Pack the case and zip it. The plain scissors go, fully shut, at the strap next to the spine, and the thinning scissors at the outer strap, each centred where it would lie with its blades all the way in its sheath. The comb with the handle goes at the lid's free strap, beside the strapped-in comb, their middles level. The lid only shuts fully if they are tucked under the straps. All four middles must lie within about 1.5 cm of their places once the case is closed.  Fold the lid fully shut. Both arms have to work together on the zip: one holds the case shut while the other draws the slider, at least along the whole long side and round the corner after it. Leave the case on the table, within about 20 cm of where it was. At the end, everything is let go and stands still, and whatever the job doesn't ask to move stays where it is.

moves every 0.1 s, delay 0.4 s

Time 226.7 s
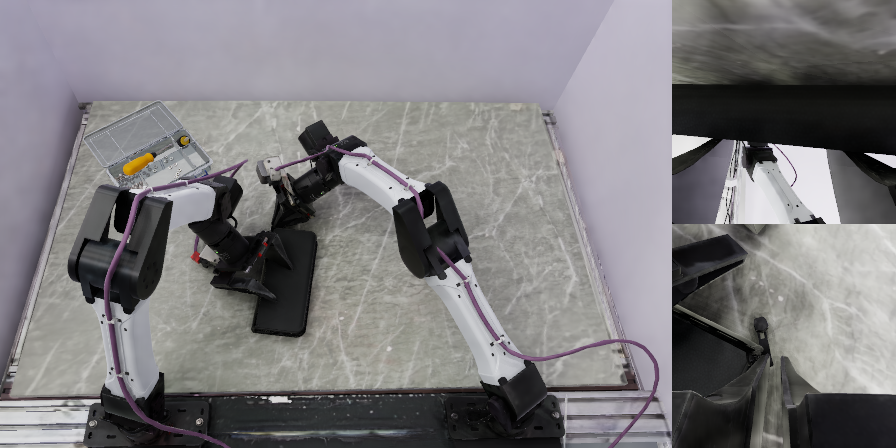C559 R474735394419547465465509593008 L484731360554581478537501593070

R485492500504498504493 L468554477490502525500
R485492500504498504493 L467554477490502525500
R485492501504498504514 L467554477490502525500
R485492500504498504509 L467555477490502525500
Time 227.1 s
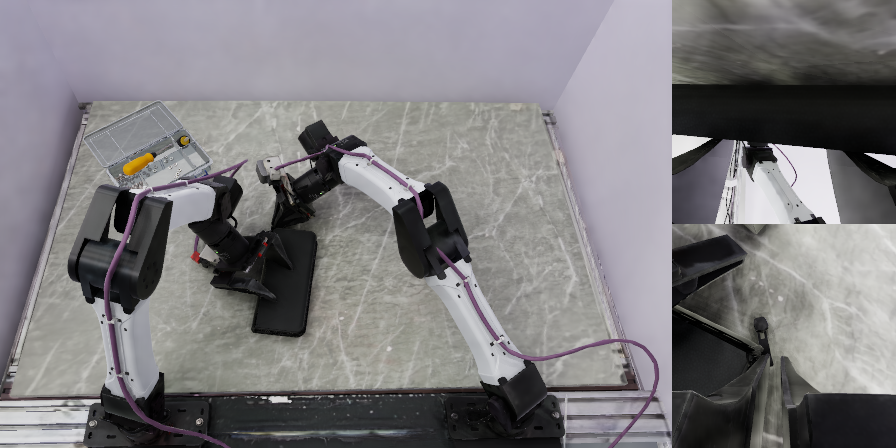C559 R474735394419547465465509593008 L484731360554581478537501593070

R486492500505498504507 L468555477490502525500
R489493498503498502500 L468555477490501525500
R490493498503499502500 L468554477490501525500
R491493499503499502500 L468554477490501525500
R491493499503499502500 L468555476490501525500
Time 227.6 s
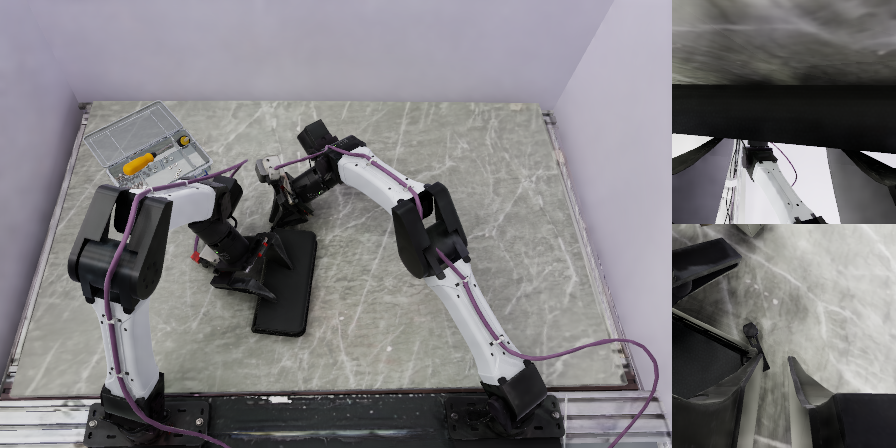C559 R473735395419547465464508593018 L484731360554581478537501593070

R502485503502501501500 L467555476490501525500
R513478508500504500500 L467556476489501525500
R525471507500506499500 L472542481495501524500
R537464506500508499500 L477529486500501522500
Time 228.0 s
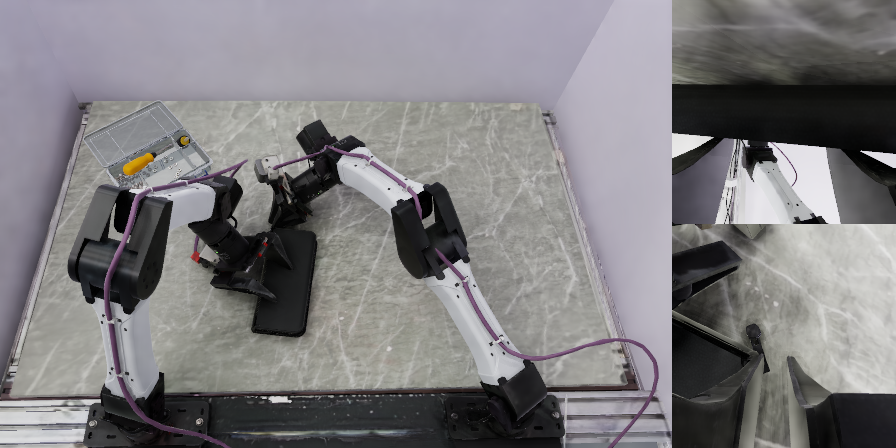C559 R473735395419547465465509593017 L484731360554581478537501593070

R544459504499508499500 L480519490504500521500
R553452504498509499509 L484506495507499520500
R552449503499508500509 L487495499509499517500
R551452497500507500507 L492484504511498513500
